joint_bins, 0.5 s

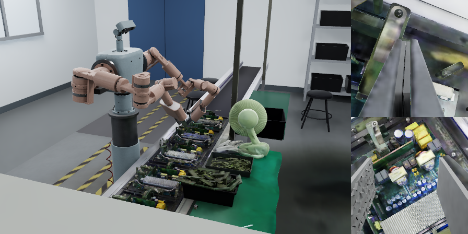R joints -8 79 4 -101 70 60 34, 374 6 203, 21 54 -81, 87 -49 -10, 39. L joints -127 -67 144 -87 -72 118 105, 279 369 59, -62 0 -79, -27 94 21, 0. Camera 946 -1677 893, -32 88 -34, 94 34 0

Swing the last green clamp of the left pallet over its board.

128 128 128 128 128 128 128 125 123 133 126 119 122 134 126 0
